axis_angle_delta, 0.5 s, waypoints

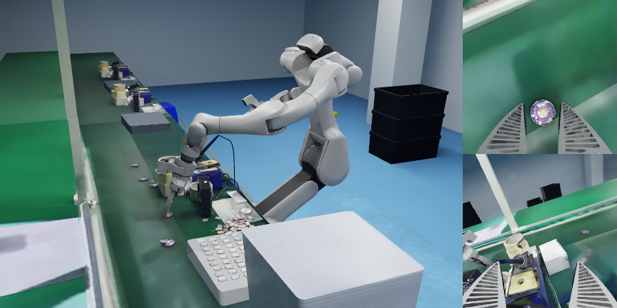R 296 -265 231, 93 -2 -37, -13 -95 -29, 119. L 649 50 24, 33 -17 -93, -45 -89 0, 59. Camera 973 1684 865, -32 -88 -34, -94 35 0

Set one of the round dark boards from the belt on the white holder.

left position: 0.1 -0.1 -0.7; rotation: -0.80 0.26 0.54 0.1; gripper: 4.6
